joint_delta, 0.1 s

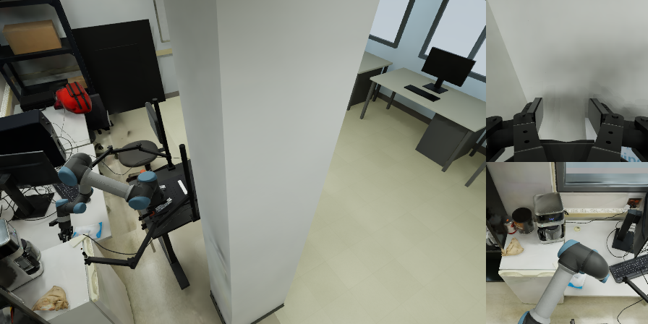R joints -216 -28 97 -155 -58 -8, 641 -134 29, 26 46 -85, -41 -74 -53, 45. Camera 105 1412 1740, -38 -64 -67, -86 52 0

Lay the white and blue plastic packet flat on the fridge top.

R497491520511500466501
